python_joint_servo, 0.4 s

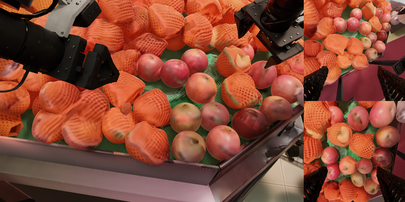R joints 13 99 94 -69 0 69, 367 -188 197, 28 6 -96, -79 -55 -26, 93. L joints -24 58 66 -60 13 -4, 225 135 254, 44 -44 -78, -47 -85 22, 94. Camera -77 -1 548, 63 7 -78, 8 -100 -3
right.servo_j([0.224, 1.721, 1.638, -1.196, 0.001, 1.204])
right.gripper.move(0.093)
left.servo_j([-0.424, 1.020, 1.150, -1.048, 0.224, -0.071])
left.gripper.move(0.094)

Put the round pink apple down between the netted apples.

right.servo_j([0.251, 1.625, 1.618, -1.186, -0.004, 1.025])
right.gripper.move(0.094)
